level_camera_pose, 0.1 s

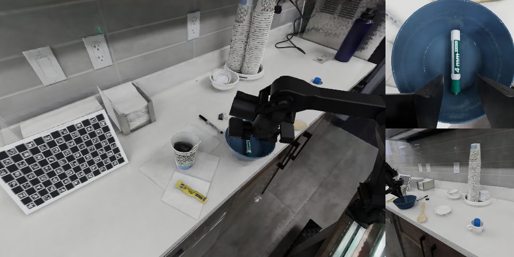R 214 476 411, 6 92 38, 99 -2 -13, 35. Camera 575, 1 73 69, 100 -2 0
R553619353506592538599498487035

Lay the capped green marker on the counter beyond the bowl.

R554621354506592538599499487035
